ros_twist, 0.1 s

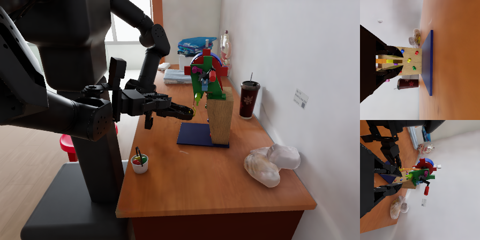R 285 -142 251, 82 52 -21, 54 -84 1, 21. L 380 20 103, 96 -17 -24, 17 98 0, 26. Camera 307 -780 552, 3 86 -51, 100 -4 -1

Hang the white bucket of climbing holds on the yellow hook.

right_twist: {linear: {x: -0.060, y: -0.072, z: -0.106}, angular: {x: -0.21, y: 0.11, z: 0.46}}
right_gripper: {position: 0.062}
left_twist: {linear: {x: -0.102, y: 0.019, z: 0.026}, angular: {x: -0.05, y: 0.03, z: 0.02}}
left_gripper: {position: 0.027}
